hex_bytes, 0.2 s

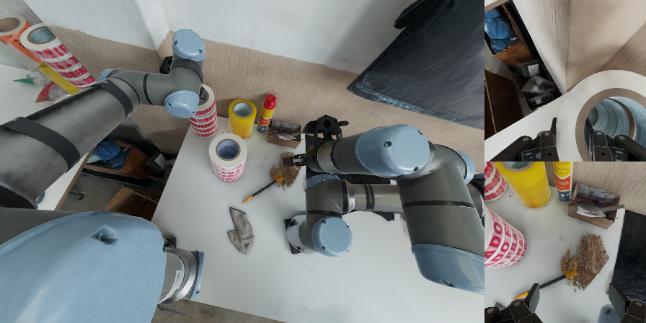R 225 481 208, -5 94 34, 99 0 15, 87. L -190 541 471, -25 94 23, 66 0 75, 36. Camera 751, 6 92 38, 100 -7 0

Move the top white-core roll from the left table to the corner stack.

8008008008008008000107FB7FE805800800800FFF
